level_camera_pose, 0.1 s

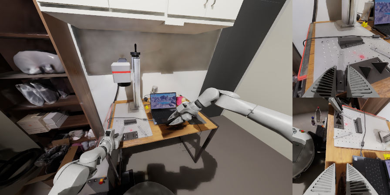R 190 495 478, -55 82 19, -16 -33 93, 27. L -219 609 445, 7 57 82, 99 2 -10, 27. Base. Camera 656, 0 50 87, 100 0 0
R548624369445582519484467593027 L445652361507557582599502490027 B500500500

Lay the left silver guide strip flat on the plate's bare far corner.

R548624369445582519484467593028 L445653361507557582599502490028
